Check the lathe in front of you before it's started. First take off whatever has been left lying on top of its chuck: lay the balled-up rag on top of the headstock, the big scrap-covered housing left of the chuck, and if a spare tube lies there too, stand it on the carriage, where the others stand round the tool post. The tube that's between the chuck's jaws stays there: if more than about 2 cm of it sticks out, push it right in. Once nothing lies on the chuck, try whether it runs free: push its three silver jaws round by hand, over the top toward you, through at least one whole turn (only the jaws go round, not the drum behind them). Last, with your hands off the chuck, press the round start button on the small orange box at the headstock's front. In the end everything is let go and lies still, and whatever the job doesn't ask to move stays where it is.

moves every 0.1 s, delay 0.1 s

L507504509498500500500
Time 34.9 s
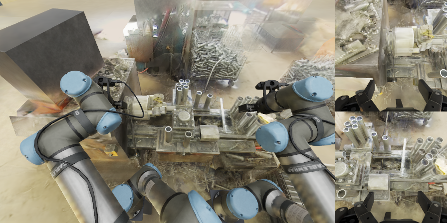C551 R603630357501587548600499499088 L432629359498587548600503500088

L514507518496501500500
L526513535492502500500
L532516544490502500500
L539520553488502500500
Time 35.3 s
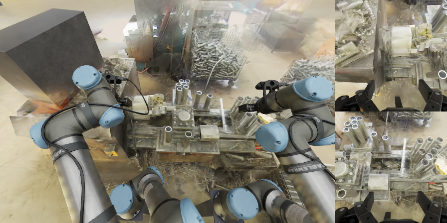C551 R603630357501587548600499499088 L440633369498591541600503498088

L540521553488502500500
L541521555487503500500
L541521555487503499500
L541521555487503499500
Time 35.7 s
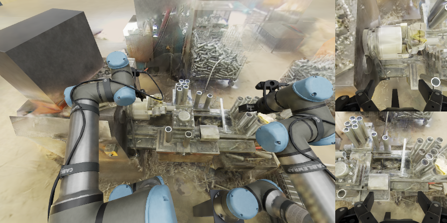C551 R603630357501587548600499499088 L455640388499597526600502494088

L541522554488502499500
L540523554488502500500
L540524554488502500500
L536530553489502500500
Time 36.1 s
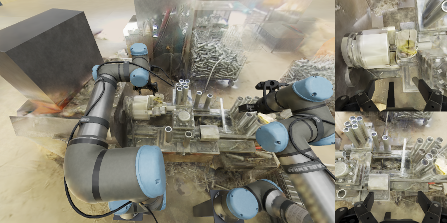C551 R603630357501587548600499499088 L470648408500599511600501491088

L533536551490502500500
L524542542493502500500
L517543534495501500500
L508536521
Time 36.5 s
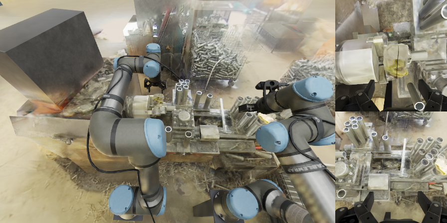C551 R603630357501587548600499499088 L480662423500600501599500489088

L504526514
L502513505
L501507502
hold
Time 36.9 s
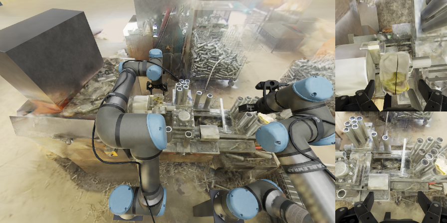C551 R603630357501587548600499499088 L481669427500600500599500489088

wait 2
L500509501
L500518501
L499530501500501500500
L499535502
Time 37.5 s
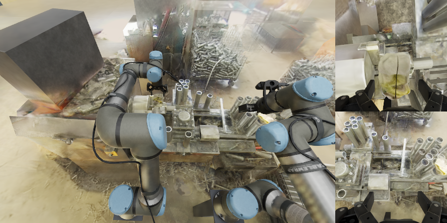C551 R603630357501587548600499499088 L481676427500600500599500489088

L499535502500502500500
L499531502
L499522500
L499517500
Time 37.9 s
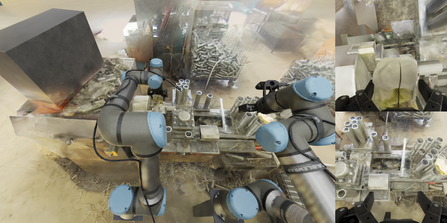C551 R603630357501587548600499499088 L481686427500600500599500487088

L499508500499500500493
L499505500499500500493
L500501500500500500460
L500501500500501500460
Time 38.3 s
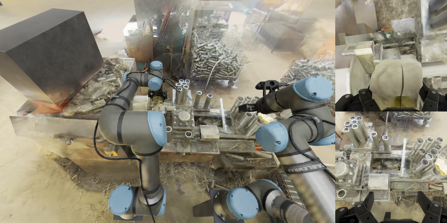C551 R603630357501587548600499499088 L480688427500600499599500487073

L500500500500501500460
L500499500500500500460
L500499500500500500460
L500499500500500500460
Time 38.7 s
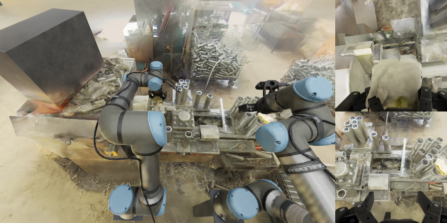C551 R603630357501587548600499499088 L480688428500600499599500487066

hold
hold
hold
hold
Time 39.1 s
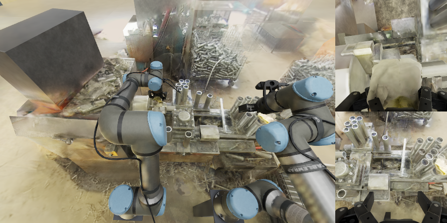C551 R603630357501587548600499499088 L480688427500600499599500487066

hold
hold
hold
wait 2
L500490500
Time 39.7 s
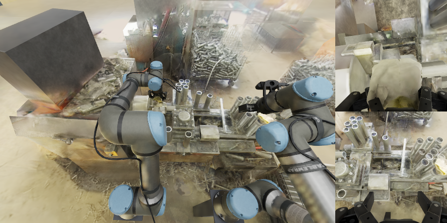C551 R603630357501587548600499499088 L480688427500600499599500487066

L500479500
L500460500
L500448500
L500440500
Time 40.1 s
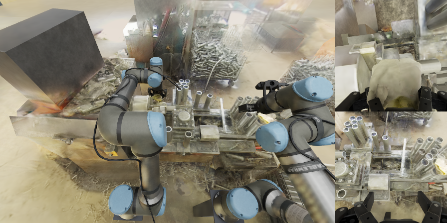C551 R603630357501587548600499499088 L480673427500600499599500487066

L500439500
L494440499501501500490
L489440499501503500490
L473449497500509500490
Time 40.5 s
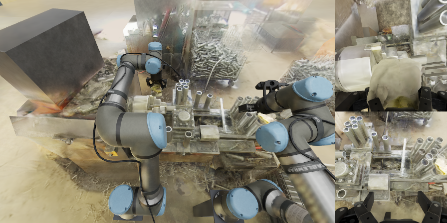C551 R603630357501587548600499499088 L479655427500600500599500485066

L462457497500513500490
L445476495500519500490
L438485495500521500490
L432495494500523500490
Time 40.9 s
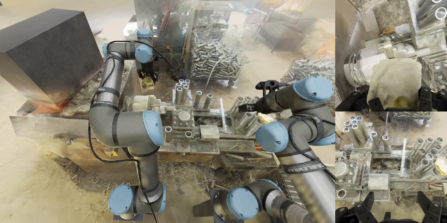C551 R603630357501587548600499499088 L462643427500600500594500465066

L432497494500522500490
L432498493500523500490
L432498493500523500490
L432499494500523500490
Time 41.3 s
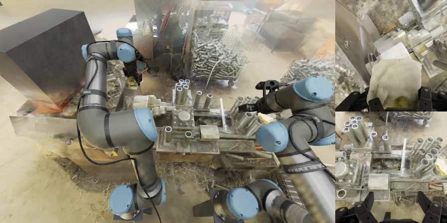C551 R603630357501587548600499499088 L434642425500600500578500437066

L432499494500523500490
L432499494500523500490
L432500495500523500490
L431500495500523500490
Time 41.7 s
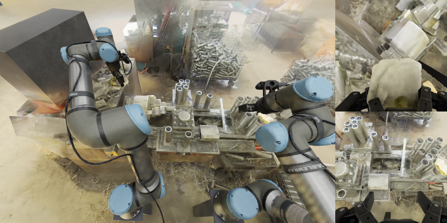C551 R603630357501587548600499499088 L412641423500600500559500419066

L432500495500523500490
L432501494500523500490
L434502494500523500490
L439507495500521499490
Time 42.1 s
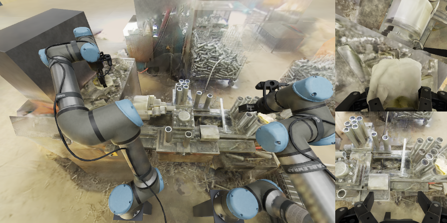C551 R603630357501587548600499499088 L388641422500600500533500406066

L445513496500519499490
L463525498500512499490
L477533499500507500490
L492539499
